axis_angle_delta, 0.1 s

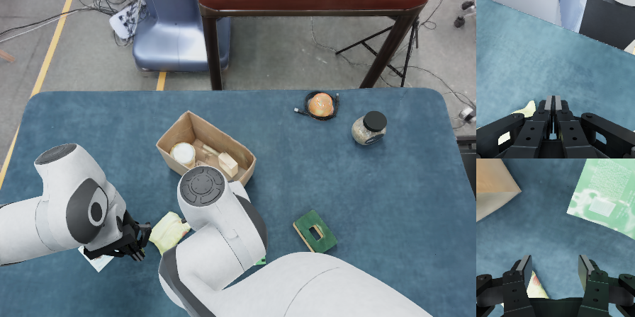R 381 49 107, -1 5 -100, -91 -42 -1, 46. L 316 221 112, -42 -21 -89, -42 91 -2, 1. Camera 247 -25 866, 39 1 -92, 1 -100 0

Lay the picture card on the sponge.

right position: 0.9 3.0 -0.1; rotation: -0.21 0.04 0.98 3.5; gripper: 4.7
left position: -0.5 2.9 0.0; rotation: 0.10 0.05 0.99 3.9; gripper: 0.0
